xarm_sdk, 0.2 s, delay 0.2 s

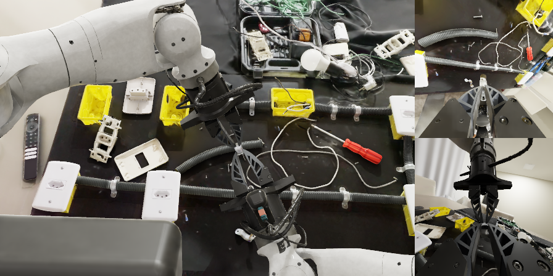R 372 -132 159, 93 37 5, 33 -89 31, 13. L 400 -117 169, -31 -44 -84, 35 -88 33, 13. Camera 29 -79 819, 50 3 -86, 5 -100 0
right.set_servo_cartesian([371.6, -131.7, 159.2, 80.2, -71.4, 121.0])
right.set_gripper_position(123)
left.set_servo_cartesian([400.4, -117.0, 169.1, 158.8, 25.5, 12.3])
left.set_gripper_position(126)

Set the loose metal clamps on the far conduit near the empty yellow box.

right.set_servo_cartesian([372.0, -131.6, 159.3, 79.3, -71.1, 121.9])
right.set_gripper_position(286)
left.set_servo_cartesian([400.2, -117.0, 168.7, 158.9, 25.5, 12.4])
left.set_gripper_position(56)
